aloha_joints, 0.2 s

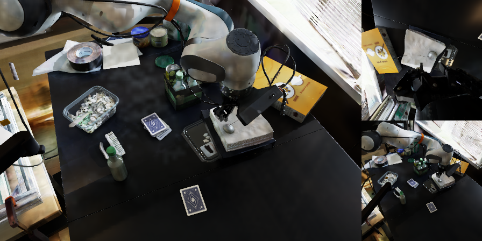R joints -12 56 -29 -69 44 121 -144, 702 -353 161, 21 14 -97, -97 -8 -22, 58. Camera 265 -736 844, 33 52 -79, 84 -54 -1
[-0.204, 0.981, -0.500, -1.196, 0.762, 2.106, -2.521, 0.66]

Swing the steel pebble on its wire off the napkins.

[-0.260, 1.038, -0.468, -1.086, 0.709, 2.030, -2.731, 0.66]
